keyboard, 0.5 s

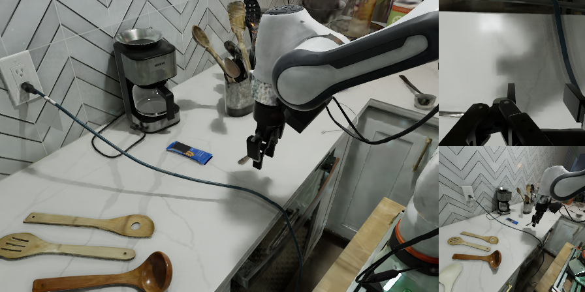R 110 511 613, -2 100 -1, -59 -2 -81, 54. Camera 614, 1 61 79, 100 -1 0

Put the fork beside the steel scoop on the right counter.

> d2 f2 w52 e46 x13
